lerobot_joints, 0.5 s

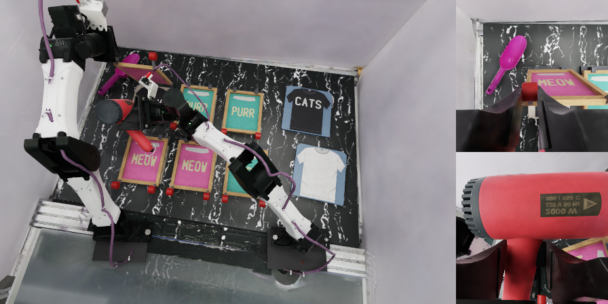R joints 49 145 117 30 -45 65, 322 282 197, -8 100 1, 46 5 -89, 54. L joints 6 125 132 -47 9 8, 566 347 232, 76 -6 -64, -8 -100 0, 20. Camera 38 -43 856, 30 0 -95, 4 -100 1
{"right_j1.pos": 48.8, "right_j2.pos": 145.2, "right_j3.pos": 117.3, "right_j4.pos": 29.8, "right_j5.pos": -45.3, "right_j6.pos": 65.4, "right_grip.pos": 62, "left_j1.pos": 6.5, "left_j2.pos": 125.3, "left_j3.pos": 131.6, "left_j4.pos": -46.7, "left_j5.pos": 8.9, "left_j6.pos": 7.5, "left_grip.pos": 23}

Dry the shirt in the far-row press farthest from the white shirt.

{"right_j1.pos": 49.5, "right_j2.pos": 147.2, "right_j3.pos": 120.6, "right_j4.pos": 35.4, "right_j5.pos": -44.4, "right_j6.pos": 67.9, "right_grip.pos": 40, "left_j1.pos": 6.5, "left_j2.pos": 125.3, "left_j3.pos": 131.6, "left_j4.pos": -46.9, "left_j5.pos": 8.9, "left_j6.pos": 7.5, "left_grip.pos": 20}
